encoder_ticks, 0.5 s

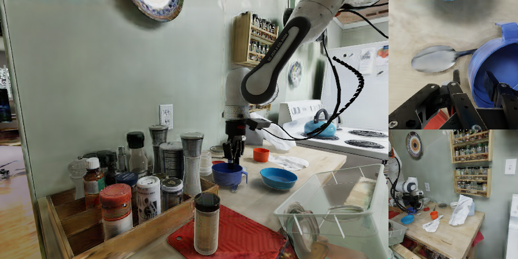R joints 12 16 13 -135 6 149 9, 446 236 46, -8 10 -99, -17 98 11, 36. Camera 54 784 307, 73 -65 -19, -66 -75 1
2187,2228,2200,512,2117,3748,2153,36

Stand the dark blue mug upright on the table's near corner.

2187,2228,2200,512,2114,3748,2154,0
